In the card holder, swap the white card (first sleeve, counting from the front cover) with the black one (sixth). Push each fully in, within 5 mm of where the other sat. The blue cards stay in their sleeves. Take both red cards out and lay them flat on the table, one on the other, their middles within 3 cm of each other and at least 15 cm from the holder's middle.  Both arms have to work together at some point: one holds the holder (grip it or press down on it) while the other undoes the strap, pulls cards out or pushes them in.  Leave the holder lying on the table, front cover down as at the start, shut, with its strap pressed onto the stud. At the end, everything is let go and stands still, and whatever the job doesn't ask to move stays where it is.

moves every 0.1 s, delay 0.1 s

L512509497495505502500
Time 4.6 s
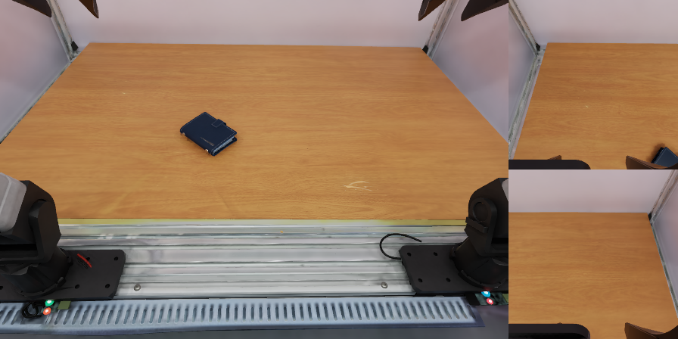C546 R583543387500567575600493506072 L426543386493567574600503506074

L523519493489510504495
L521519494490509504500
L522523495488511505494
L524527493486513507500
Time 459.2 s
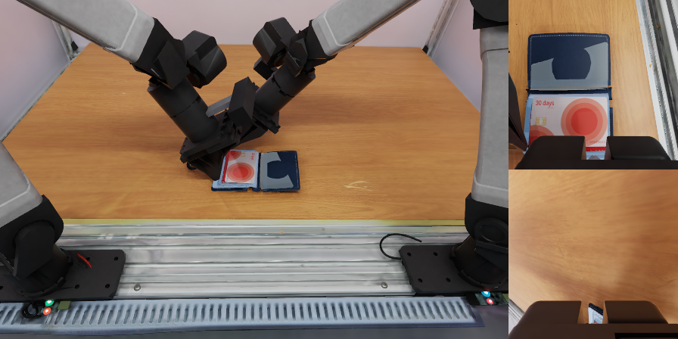C546 R492600364438578503578562499000 L486602344550587496494498400000

R506511493498499496500 L503478512503500493500
R506510493498499497500 L503475514502500492500
R506510495498499497500 L506470520503500490500
R506510494498499497500 L521474517504501490500
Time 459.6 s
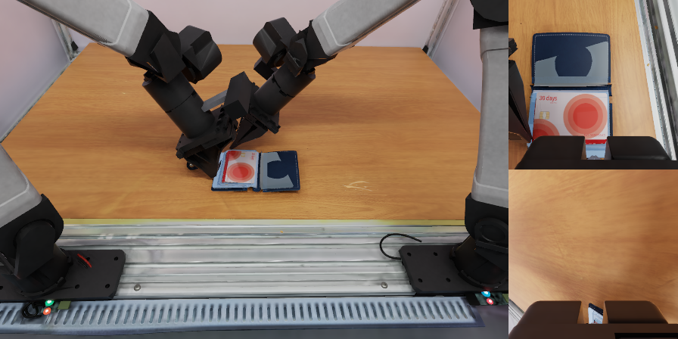C546 R492600364438578503578562499000 L484600345551586495495497400000

R505510494498499497500 L532480511504502491500
R505510494498499497500 L538486505503501493500
R506510494498499497500 L538491501501500495500
R506510494498499497500 L530492501501499497500
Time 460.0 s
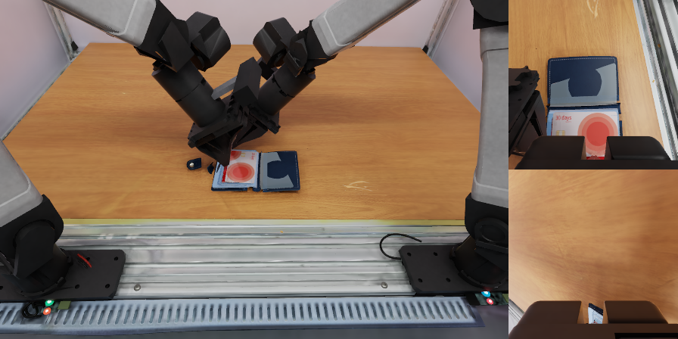C546 R492600364438578503578562499000 L491596347555583496493500400000

R506510494498499497500 L525491504501497497500
R505510494498499497500 L522491506502497497500
R505510494498499497500 L521491506502497497500
R506510494498499497500 L519491505502498497500
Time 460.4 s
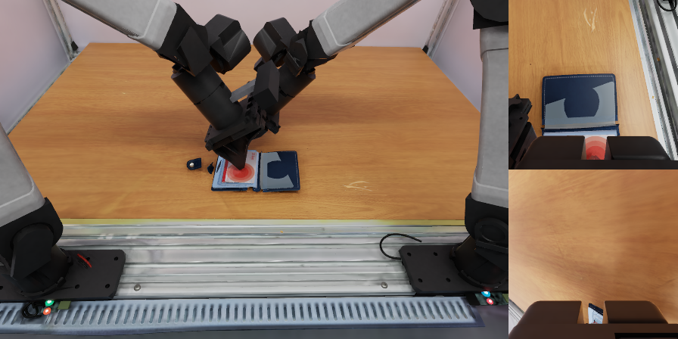C546 R492600364438578503578562499000 L498597346555583495493499400000

R506510495498499497500 L517491506502498497500
R506510494498499497500 L516490507503498497500
R505510494498499497500 L514492507503498497500
R505510494498499497500 L512493507503498497500
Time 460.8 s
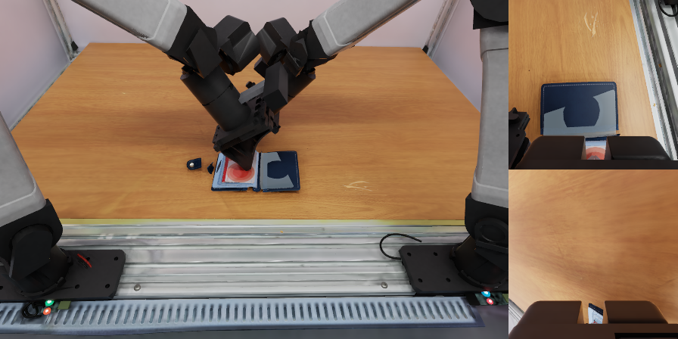C546 R492600364438578503578562499000 L501597346555583495493498400000

R505510494498499497500 L510495506503499497500
R505510494498499497500 L509495506502499497500
R506510494498499497500 L508495505502499497500
R506510495498499497500 L508494505502499497500
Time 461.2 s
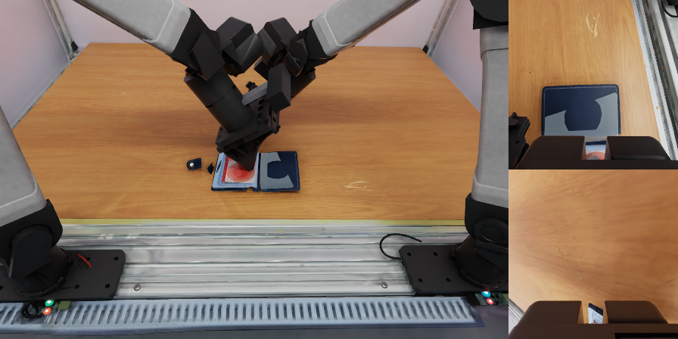C546 R492600364438578503578562499000 L501598346555583495494499400000

R506510495499499497500 L507494505502499497500
R505510494499499497500 L507494505502499497500
R505510494498499497500 L507494505502499497500
R506510494498499497500 L506494504502499497500
